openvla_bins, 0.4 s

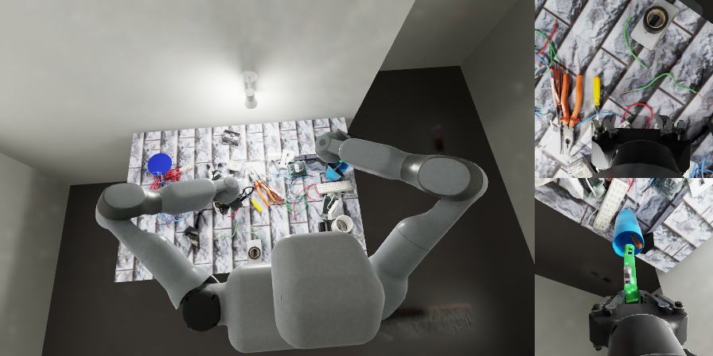R 339 -127 1145, 48 -9 87, -63 -73 26, 22. L -152 133 1272, 2 34 94, -77 61 -20, 73. Camera 1354, -1 -33 -94

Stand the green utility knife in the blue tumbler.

127 148 177 128 128 128 0 128 128 128 128 128 128 210
